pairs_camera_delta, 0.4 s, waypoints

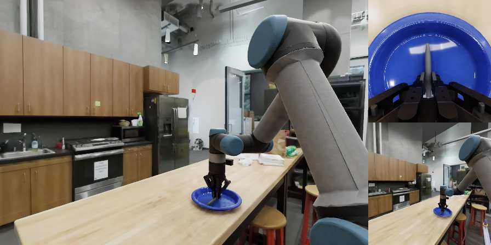R 146 330 808, -2 100 3, 79 3 -61, 9. Camera 386, 2 -100 -4

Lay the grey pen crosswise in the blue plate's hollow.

position x=-1 y=+0 z=+1 rotation rx=+0.1 ry=+0.0 rz=+0.0 grip=+23
